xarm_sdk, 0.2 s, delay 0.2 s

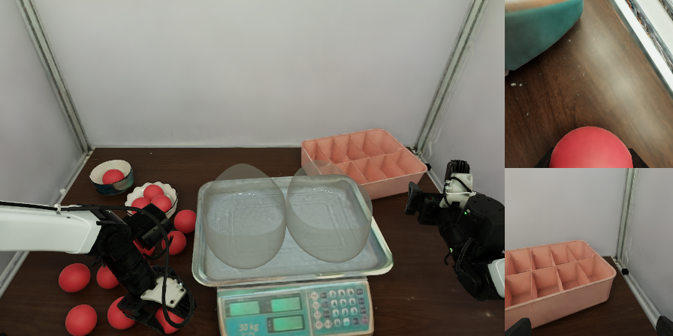R 365 -404 162, 99 -14 -7, -13 -99 3, 95. L 138 173 29, -25 -43 -87, -87 50 1, 53. Camera -162 14 657, 77 -1 -64, -1 -100 0
right.set_servo_cartesian([364.8, -403.6, 161.7, 156.4, -85.5, 15.8])
right.set_gripper_position(850)
left.set_servo_cartesian([138.3, 172.9, 28.5, 179.3, -29.7, -119.5])
left.set_gripper_position(471)

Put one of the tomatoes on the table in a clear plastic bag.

right.set_servo_cartesian([353.1, -390.0, 226.6, 197.5, -78.4, -19.5])
right.set_gripper_position(770)
left.set_servo_cartesian([143.9, 180.4, 80.5, 181.5, -33.8, -116.3])
left.set_gripper_position(451)
